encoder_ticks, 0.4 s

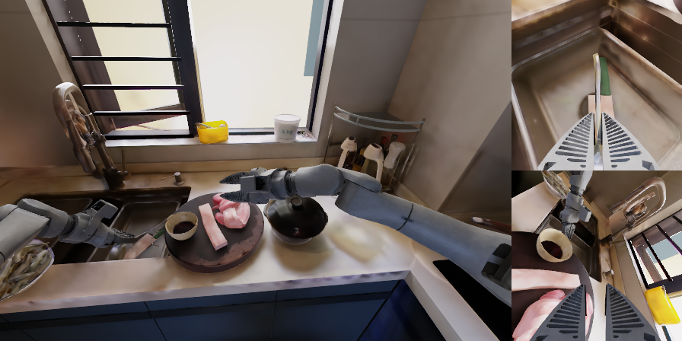R joints -10 -47 -55 -116 -3 -14 31, 575 118 167, 44 79 -42, 65 4 76, 34. L joints 37 52 5 -69 -6 32 -56, 575 493 -78, 49 -25 -83, -52 -86 -4, 11. Base. Camera 46 23 580, 84 -1 -54, 0 -100 1
1935,1514,1422,727,2017,1892,2403,34,2469,2644,2103,1268,1975,2414,1410,11,0,0,2048

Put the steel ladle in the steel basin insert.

1935,1514,1422,727,2017,1892,2403,35,2463,2634,2111,1291,1979,2395,1416,0,0,0,2048
